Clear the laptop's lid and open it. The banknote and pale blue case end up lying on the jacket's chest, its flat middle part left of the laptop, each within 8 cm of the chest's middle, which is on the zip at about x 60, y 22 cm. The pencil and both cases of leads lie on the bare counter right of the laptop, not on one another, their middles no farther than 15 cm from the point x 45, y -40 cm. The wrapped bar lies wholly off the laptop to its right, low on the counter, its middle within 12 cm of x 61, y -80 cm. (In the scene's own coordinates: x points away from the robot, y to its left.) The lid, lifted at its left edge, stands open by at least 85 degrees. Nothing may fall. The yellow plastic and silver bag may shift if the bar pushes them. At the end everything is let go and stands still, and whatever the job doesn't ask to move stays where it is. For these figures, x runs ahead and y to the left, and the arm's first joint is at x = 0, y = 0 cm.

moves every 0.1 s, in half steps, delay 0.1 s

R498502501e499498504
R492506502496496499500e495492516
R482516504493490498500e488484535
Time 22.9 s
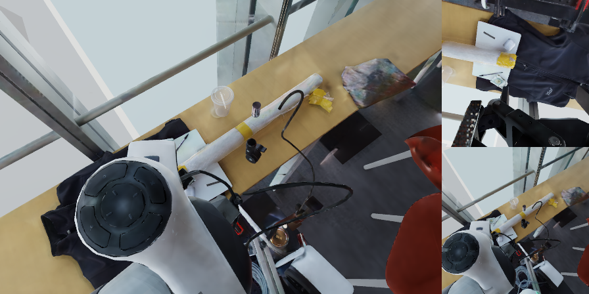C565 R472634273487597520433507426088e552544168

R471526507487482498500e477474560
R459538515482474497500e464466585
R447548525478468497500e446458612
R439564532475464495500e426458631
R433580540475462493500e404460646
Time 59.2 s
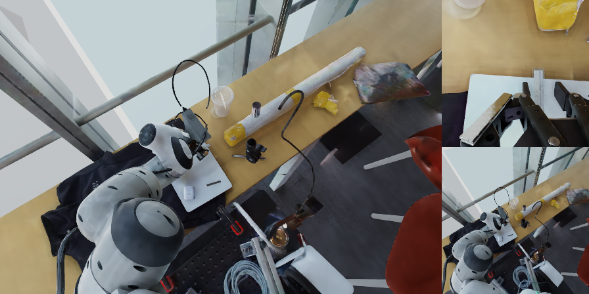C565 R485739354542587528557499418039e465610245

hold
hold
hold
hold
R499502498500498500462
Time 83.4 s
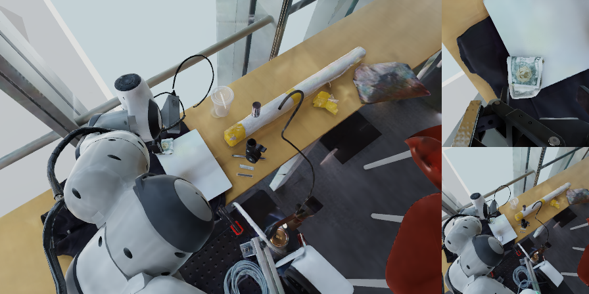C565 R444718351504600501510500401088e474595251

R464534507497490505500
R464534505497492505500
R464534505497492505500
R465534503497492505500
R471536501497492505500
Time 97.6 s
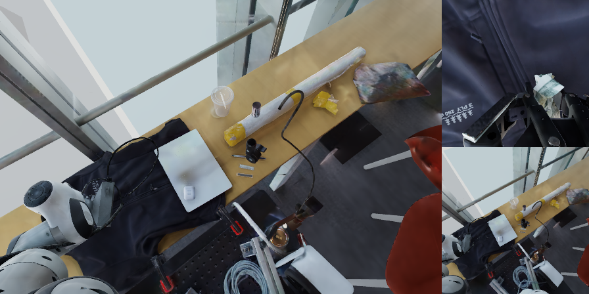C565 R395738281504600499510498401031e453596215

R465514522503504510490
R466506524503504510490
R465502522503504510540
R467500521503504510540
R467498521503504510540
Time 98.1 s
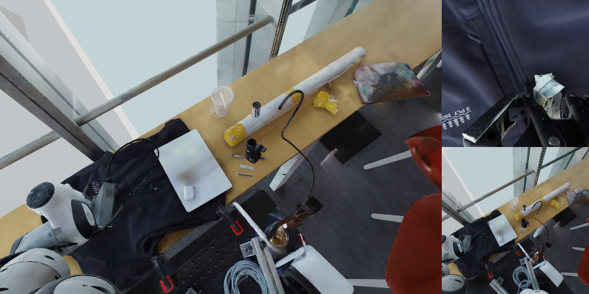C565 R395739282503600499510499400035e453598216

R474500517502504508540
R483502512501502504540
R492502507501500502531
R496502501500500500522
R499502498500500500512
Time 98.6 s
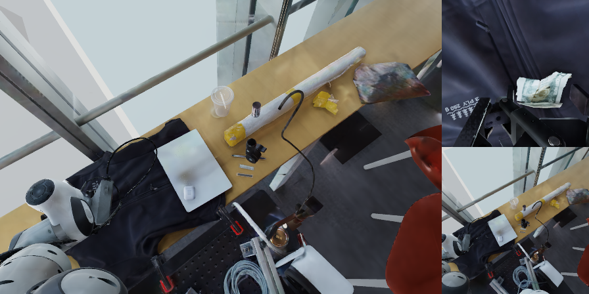C565 R391739284500600500508500400080e453599218

hold
hold
hold
hold
hold
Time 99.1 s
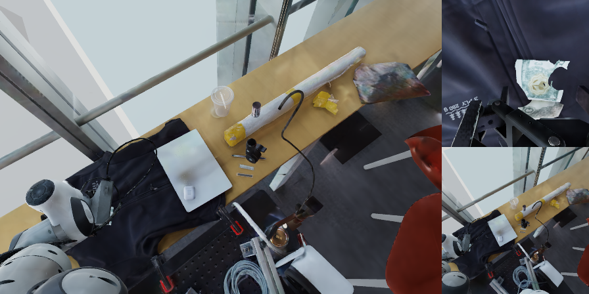C565 R391740284500600500508500400088e453600218

hold
hold
hold
hold
hold
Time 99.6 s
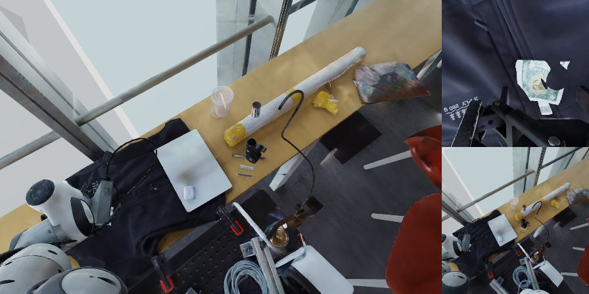C565 R391740284500600500508500400088e453599218

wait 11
R498460501499504498500
R496424501499506498500
R523420507497520497500
R555430508492534494500
R587452510489544491500
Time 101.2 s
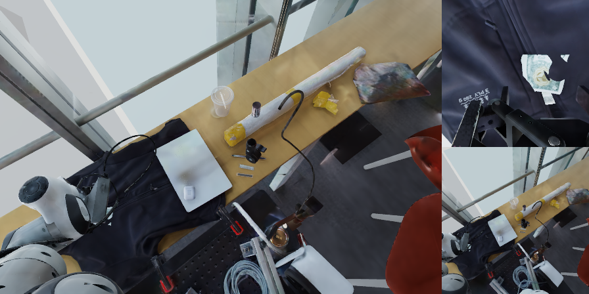C565 R391733287499600502503502400088e453596216

R602472511488550489500
R581484503489538491500
R576488503489538491500
R576486503489542493500
R559486502490534495500
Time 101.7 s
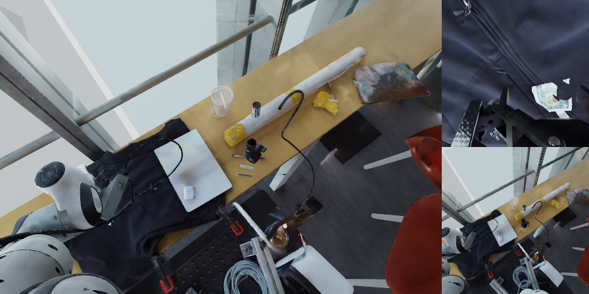C565 R406728291503600498476499403088e456589217

R567482506490536495494
R571482507487542494494
R558484503488534495500
R565482506488538495500
R570482509488542495500
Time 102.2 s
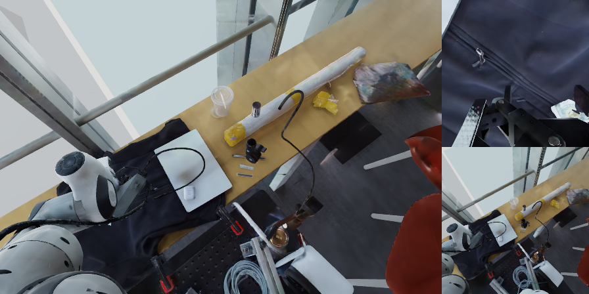C565 R419727294506600494455498411082e458586218

R556484505491534497500
R561482508489538497500
R568482510488542495500
R554484504489534497500
R561482508489538497500
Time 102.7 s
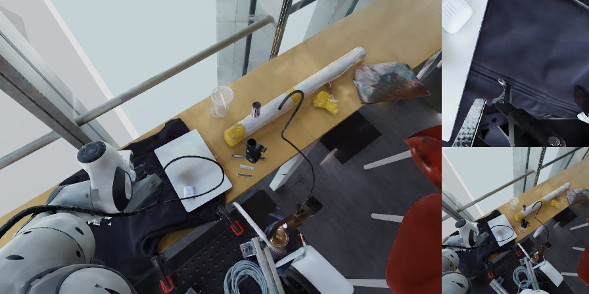C565 R432726298507599490435497424082e460583220

R566482510488542495500
R552484506489534497500
R557482509489538497494
R564482511489542497494
R551484507489534497500
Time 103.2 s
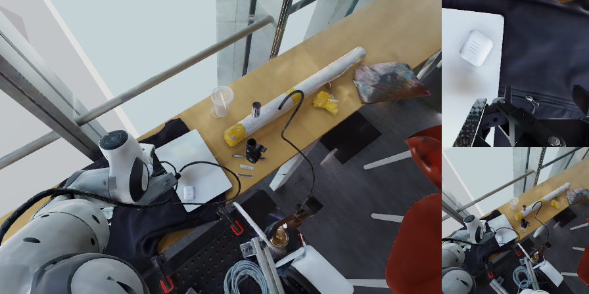C565 R444724302507599486419498441078e462582223

R557484509489538497500
R562482511489542497500
R547484508491534499500
R550484511491536499500
R547484510489536499500
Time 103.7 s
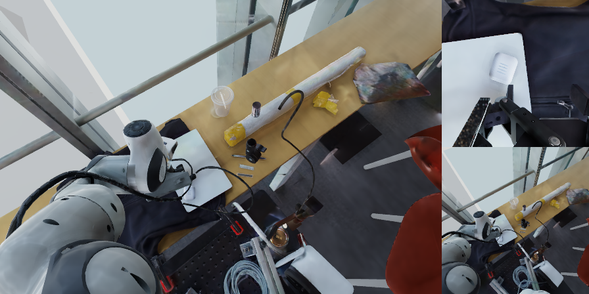C565 R457723305507598482408499461076e464581227

R547484508489534499500
R531486505491526499500
R525488505492522501500
R518488503492520501500
R517488501492518501500
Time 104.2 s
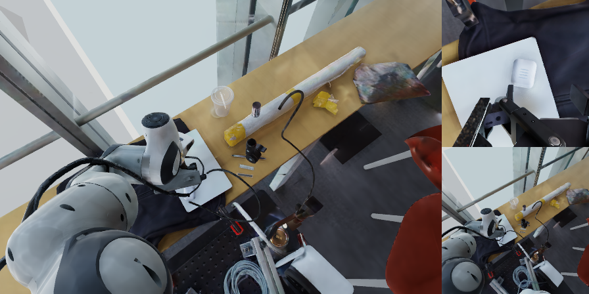C565 R466721308505598479403500478076e466580230

R517488501492518501500
R515490501492516501500
R513490502492514502500
R511490503492514502500
R511490503492514502500e506502511
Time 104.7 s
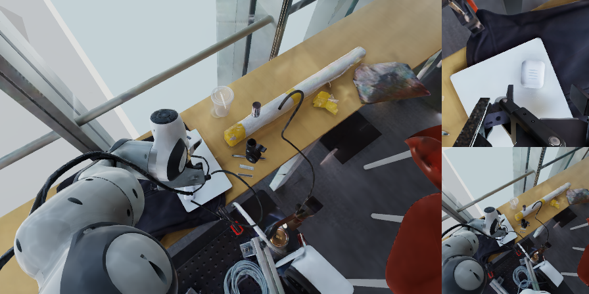C565 R471721309504597477401501487076e467580232

R507490502494512502500e504502507
R502492499494508500500
R497496499494504500500
R495498497494502500500
R495498497
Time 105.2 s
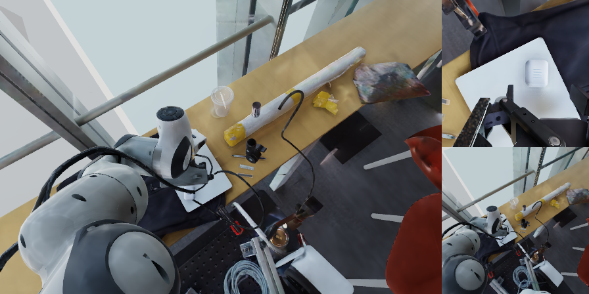C565 R472720309502597476400500491076e467580232

R495498497
R494498502
R496498506
R498500507
R502502506
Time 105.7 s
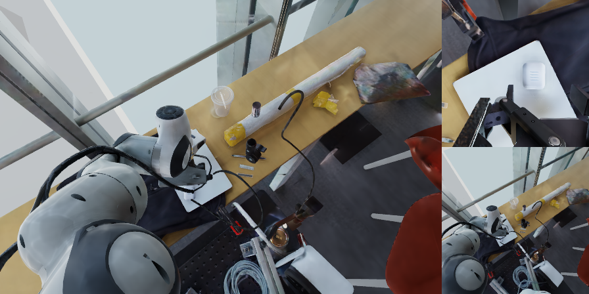C565 R471719308501597474400499492076e467580232

R506504504
R507504502
R506504500
R504504499
hold
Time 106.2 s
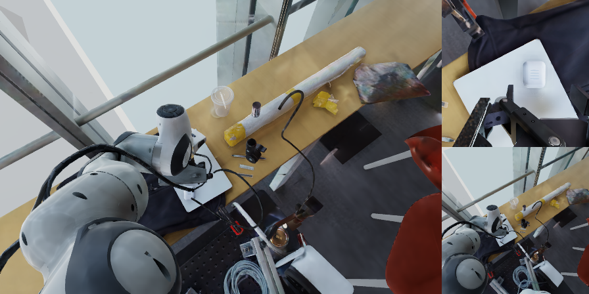C565 R471720309502597474400500492076e467580233

hold
hold
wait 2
R498526488
R498550480
R498566473
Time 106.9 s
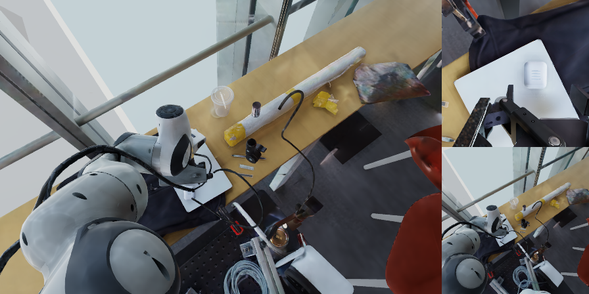C565 R472721308503596473400500491076e467581233

R501558483
R500556494505502503500
R499548503508502504500
R496544508508502504500
R497536509508502506500
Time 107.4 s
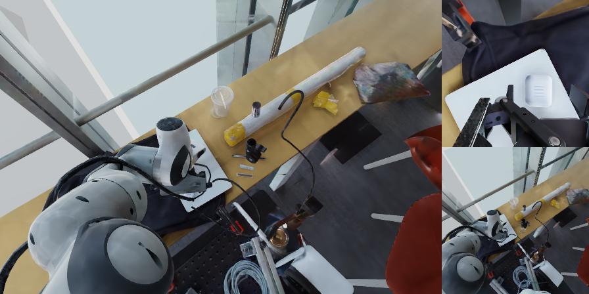C565 R472730303505596471400502491076e465586234

R497532511506500506500
R496530514506500506500
R496528514506500506500
R496528514506500506500
R496530514506498506500
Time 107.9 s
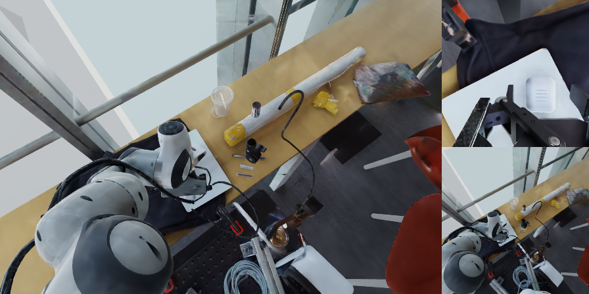C565 R472734303504596471400502492076e464589235

R496526514508498506500
R496520514508498506500
R498514513508498506500
R498510513506498506500
R498508513506498506500
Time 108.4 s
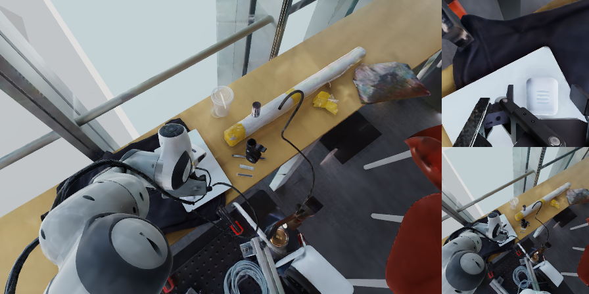C565 R472737303505596471400502492076e464591236

R497508511506500506500
R499508509506500504500
R499506504
hold
hold
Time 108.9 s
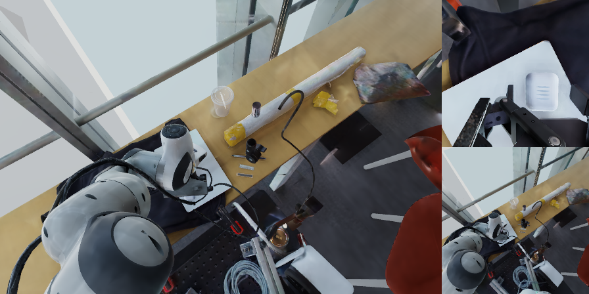C565 R471738305502597474400500492076e464591236

hold
hold
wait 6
R499498498500500500460
R499498498500500500460
R499498498500500500460
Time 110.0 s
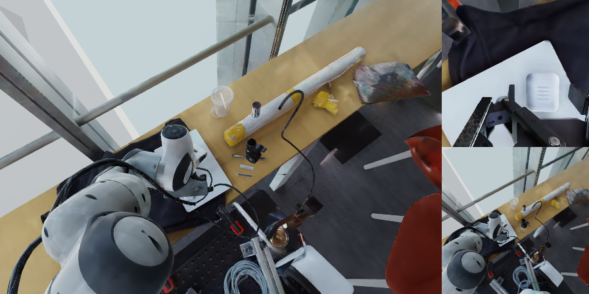C565 R472738305502597474400500492068e464591236

R499498498500500500460
R499498498500500500460
R499498498500500500460
R499498498500500500460
R499498498500500500460
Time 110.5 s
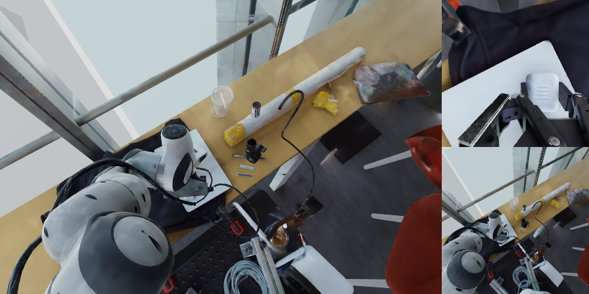C565 R472738305502597474400500492043e464591236

R499498498500500500460
R499496498
R500496500
R500496500
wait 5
R493462498
R484428497500496500490
R458430486498492501490
R432446471496488499490
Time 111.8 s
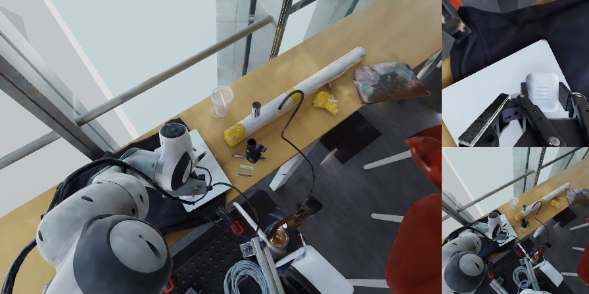C565 R470734305502597476400500491043e464589234

R425468461495488497490
R422490460494486496490
R423502462496486493490
R419508465496486493490
R415510471496486493490
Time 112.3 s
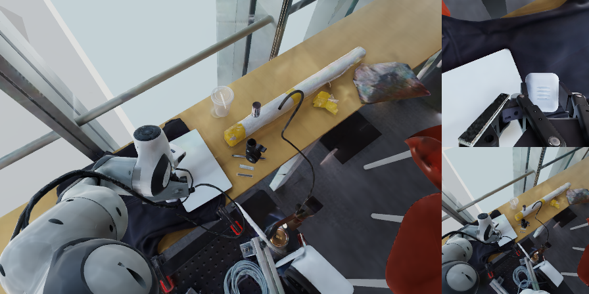C565 R455728299502597476402498482043e462584227

R412510476496486493490
R411514478496486493490
R414516479496486493490
R414520479497484490490
R415524479497484490490
